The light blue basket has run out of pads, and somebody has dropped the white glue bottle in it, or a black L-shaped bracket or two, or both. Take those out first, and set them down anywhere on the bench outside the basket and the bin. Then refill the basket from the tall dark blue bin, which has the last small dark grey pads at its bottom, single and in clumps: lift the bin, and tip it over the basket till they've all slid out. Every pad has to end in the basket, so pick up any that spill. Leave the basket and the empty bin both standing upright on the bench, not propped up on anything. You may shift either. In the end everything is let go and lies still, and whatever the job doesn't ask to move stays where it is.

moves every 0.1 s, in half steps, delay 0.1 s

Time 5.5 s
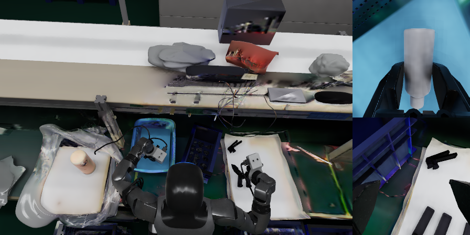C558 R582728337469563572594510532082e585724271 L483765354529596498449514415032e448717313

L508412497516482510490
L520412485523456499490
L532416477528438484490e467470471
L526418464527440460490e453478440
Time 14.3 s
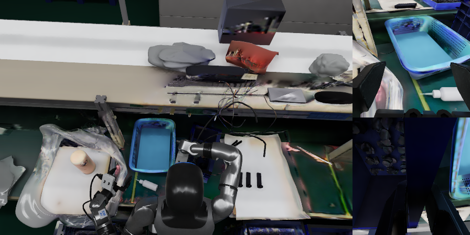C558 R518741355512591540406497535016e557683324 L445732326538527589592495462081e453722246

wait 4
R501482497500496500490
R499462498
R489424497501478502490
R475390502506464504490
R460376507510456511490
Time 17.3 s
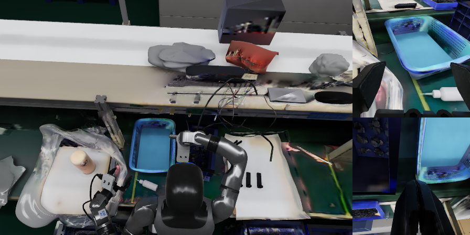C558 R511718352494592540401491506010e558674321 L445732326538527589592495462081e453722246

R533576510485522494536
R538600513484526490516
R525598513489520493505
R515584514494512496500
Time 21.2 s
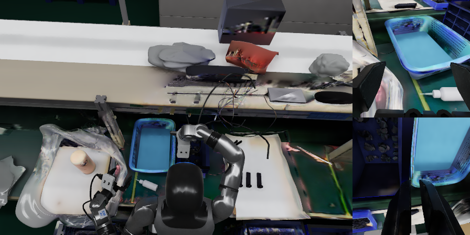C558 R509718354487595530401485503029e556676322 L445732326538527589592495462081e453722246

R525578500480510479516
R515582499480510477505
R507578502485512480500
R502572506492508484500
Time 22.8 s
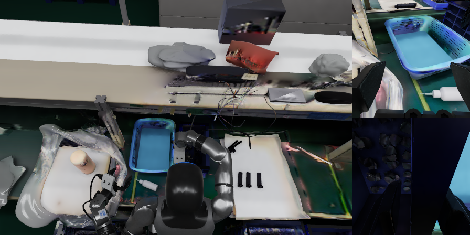C558 R509746354500599517401499510016e548688327 L445732326538527589592495462081e453722246

R507500502501500497485
R509500501501500496485
R507500502501500496485
R507500502
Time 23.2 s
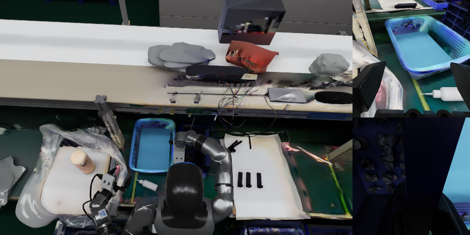C558 R509746354500599517401498510016e548688327 L445732326538527589592495462081e453722246

R507500502
R507500502
R507500502
R507500502
R505500503
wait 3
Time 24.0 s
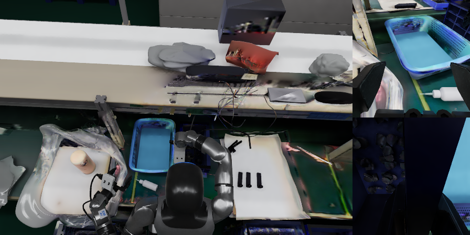C558 R510746354503598517401501510016e548687327 L445732326538527589592495462081e453722246

hold
R504490501502500499490
R512478504503500495490
R509468503
R492456503
R485456499501498508490
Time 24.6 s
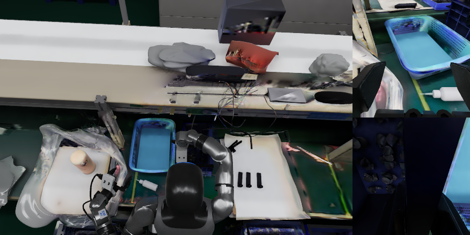C558 R515743355509598518401507510016e548686326 L445732326538527589592495462081e453722246

R485458499501498508490
R480470498501498510490
R480478498499498511490
R480484498501498510490
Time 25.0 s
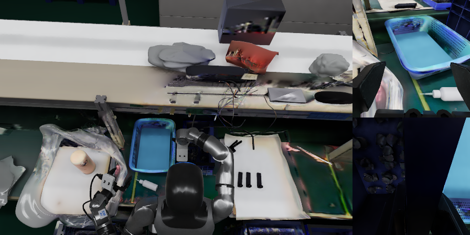C558 R515740355509598518401508511016e549684326 L445732326538527589592495462081e453722246

R481486500501498510490
R481486500501500508490
R479486501501498510490
R484490501501500508490
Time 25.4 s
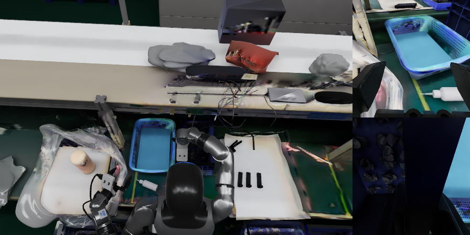C558 R514739355507598518401506510016e549684326 L445732326538527589592495462081e453722246

R489494499
R496498499
hold
hold
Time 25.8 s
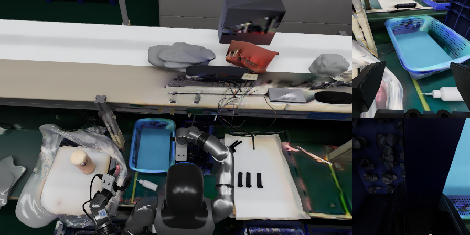C558 R513738355505598518401503510016e549683326 L445732326538527589592495462081e453722246

hold
R501480497499498504490
R501458497499498509490
R508434493498492507490
R511422488499488504490
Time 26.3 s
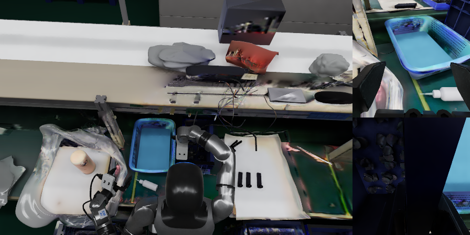C558 R513732355502598518400500509016e550680325 L445732326538527589592495462081e453722246

R480410484503486516490
R443406481506486530490
R408430478501490540490e479468488
R399452481495496542490e468482494
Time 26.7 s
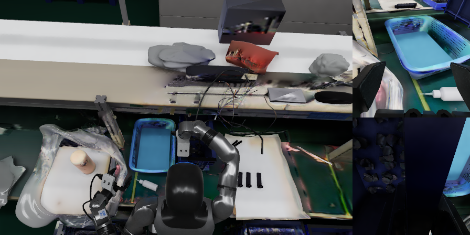C558 R506716352488597521401487501016e550674323 L445732326538527589592495462081e453722246

R407472487492504534490
R417476492492508526490
R413458493494508527490
R403444492496508533490
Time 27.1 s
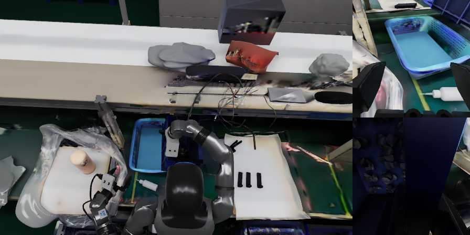C558 R490711349473595518404472503016e543673322 L445732326538527589592495462081e453722246

R409448499490508552490
R420460507483506569490
R442474515478508573490
R455478517479510570490
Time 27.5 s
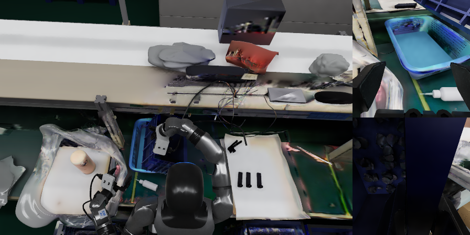C558 R477704350444582512418443510016e541675323 L445732326538527589592495462081e453722246

R463476516488510567490
R465476516497508566490
R466478513507504561490
R468478511516504560490
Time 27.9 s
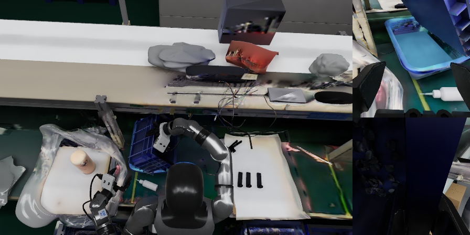C558 R472702353420559514444419517016e547681325 L445732326538527589592495462081e453722246

R473482513521504558490e530546509
R478486518524506559490e528556508
R485494532528510558490
R490494541532514559490
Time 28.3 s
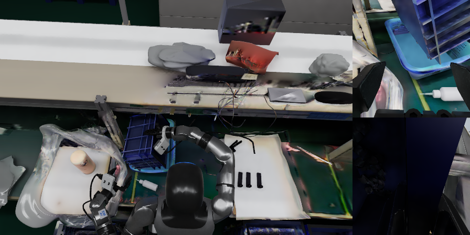C558 R470704357408531523470405508016e551690326 L445732326538527589592495462081e453722246

R499502540522514560490
R508508535513514563490
R515506518506510570490
R518498503503508573490
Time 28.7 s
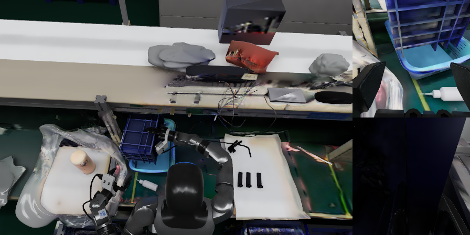C558 R471709364406498534503400502016e551702326 L445732326538527589592495462081e453722246

R526490489507506573490
R534488482513506571490
R551488483517508570490
R562490484518510566490
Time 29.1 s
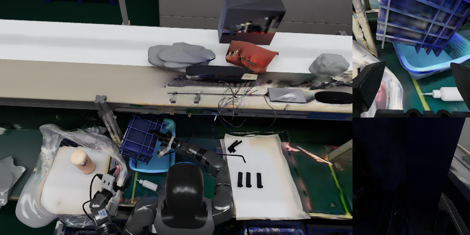C558 R477711363416463539539408496016e549714323 L445732326538527589592495462081e453722246

R568492482515512565490
R569494479513512565490
R561492480509508558490
R551492481506506549490
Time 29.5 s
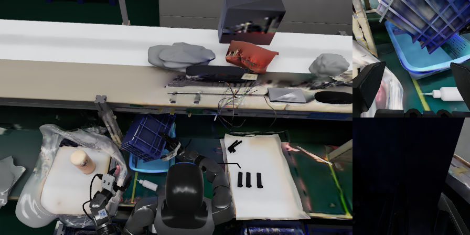C558 R489712361436435541566426485016e547721319 L445732326538527589592495462081e453722246

R528494484504502530490
R513496487501500516490
R503496489501496508490
R500496487499494509490
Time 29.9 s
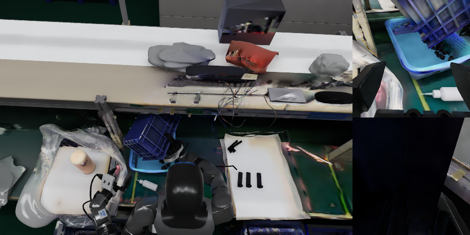C558 R493712360444428541572433481016e544723318 L445732326538527589592495462081e453722246

R499498490498496507490
R499498490498496507490
R497498491500496506490
R500498494
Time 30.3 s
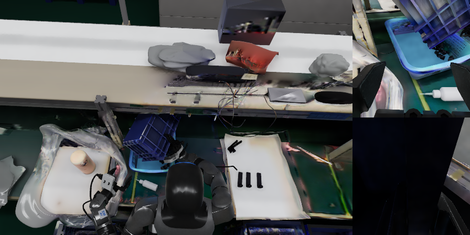C558 R493711359445427541574435483016e545723318 L445732326538527589592495462081e453722246

hold
hold
hold
hold
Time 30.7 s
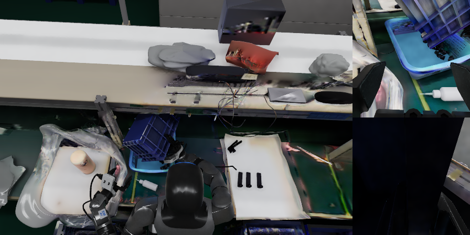C558 R493711359446426541575436483016e545723318 L445732326538527589592495462081e453722246

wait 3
R501498502499496492490
R504494505499492484490
R508490504498484467490
R508486499496476457490
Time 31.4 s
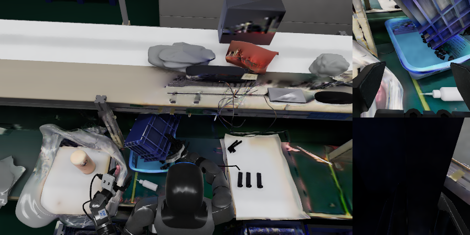C558 R494711360437432538568428486016e550720319 L445732326538527589592495462081e453722246

R515478499494476449490
R514472497493478446490
R523462492493484447490
R528456489493488447490
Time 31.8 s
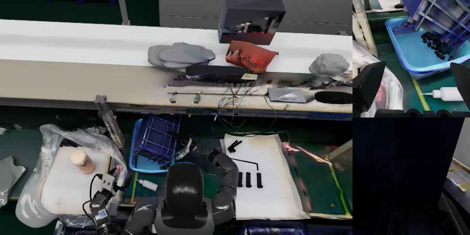C558 R498708360413460530540409495016e564709320 L445732326538527589592495462081e453722246

R541454482489492449490
R549456477486496450490e570428462
R563460475480502447490e566430451
R568456475482504447490
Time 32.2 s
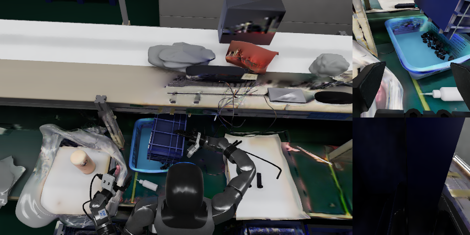C558 R506703357404497529504400504016e576695316 L445732326538527589592495462081e453722246

R569454479486504446490
R566468482486504446490
R555508488485504435490
R545530496487504430490
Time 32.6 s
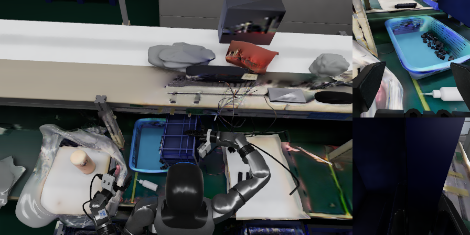C558 R516699353410534528467406510016e581684309 L445732326538527589592495462081e453722246

R532552500491502427490
R526564502492500425490
R518570503492498425490
R516570505494498424490e463494535
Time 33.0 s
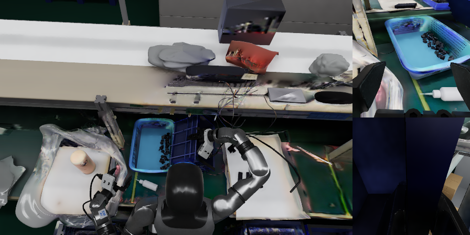C558 R519710351435572523428431511016e577679311 L445732326538527589592495462081e453722246

R516570505494500426490e458500537
R515568508498500425490
R513566506501500428490
R513572508500502429490
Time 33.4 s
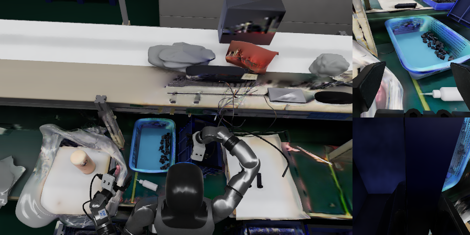C558 R518724349471594517405469507016e568678318 L445732326538527589592495462081e453722246

R518578509499506441490
R515576512501508453490
R518562517504510473490
R518554517504510486490
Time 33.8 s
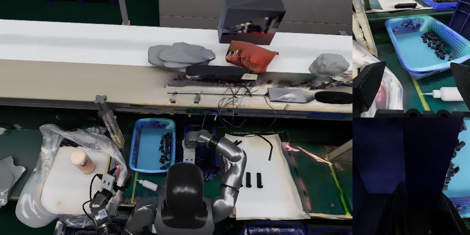C558 R517739348497599515400496505016e559681323 L445732326538527589592495462081e453722246

R518536517504510494490
R513528515505506496490
R513514513503506495490e503520503
R512506511503504495490e505516503
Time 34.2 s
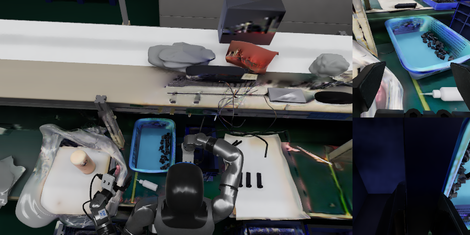C558 R518744349498599516400497506016e558684324 L445732326538527589592495462081e453722246

R511500513503506497490
R513500513503506497490
R513500513503508497490
R513498513503508497490
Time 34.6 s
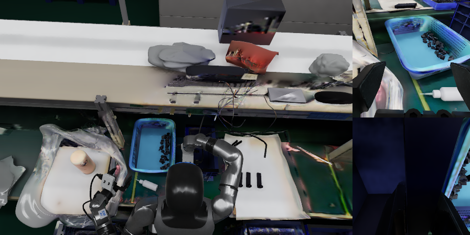C558 R518745349498599516400497507016e558685325 L445732326538527589592495462081e453722246

R511498509501506497490
R508498506
R501496502
hold
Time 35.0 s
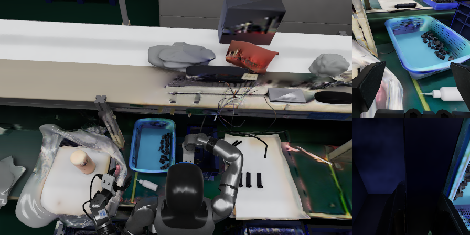C558 R520745350500599517400498510016e559686325 L445732326538527589592495462081e453722246

hold
hold
R500498500500500500531
R500500500500500500531
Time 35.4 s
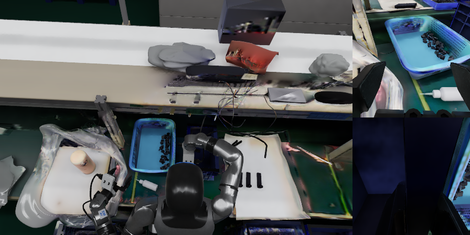C558 R520745351501599517400499510021e559686325 L445732326538527589592495462081e453722246

R497500499501500502524
R499504496498500501506
R499504498
hold
